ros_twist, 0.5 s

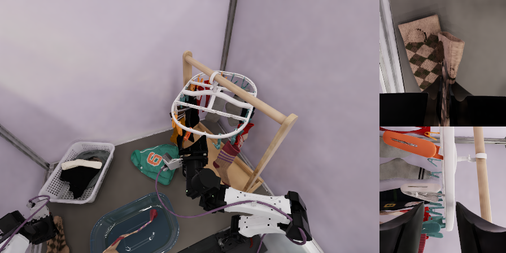R 283 -233 410, 93 -36 11, -8 10 99, 42. L 315 451 61, 48 0 -88, 0 -100 0, 5. Camera -59 -41 916, 63 -26 -73, -38 -92 0

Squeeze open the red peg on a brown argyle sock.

right_twist: {linear: {x: 0.025, y: 0.010, z: 0.011}, angular: {x: -0.02, y: 0.03, z: -0.01}}
right_gripper: {position: 0.042}
left_twist: {linear: {x: 0.000, y: 0.000, z: 0.000}, angular: {x: 0.00, y: 0.00, z: 0.00}}
left_gripper: {position: 0.020}
